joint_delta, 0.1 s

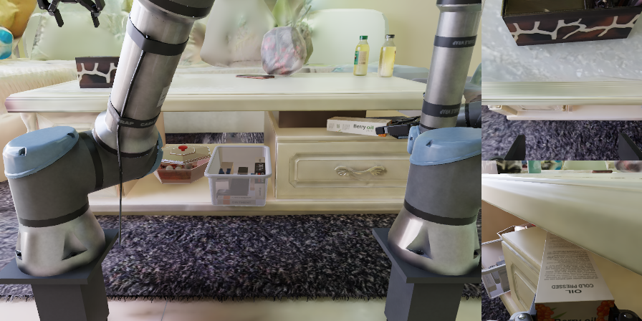R joints -113 -122 -140 34 158 -46, 436 -409 32, 60 75 -28, 78 -62 0, 58. L joints -43 -53 -110 -85 71 42, 368 418 321, 48 3 -88, 1 -100 -3, 88. Camera -554 2 277, 94 1 -33, 1 -100 -1

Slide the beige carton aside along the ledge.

R521492505514496512460
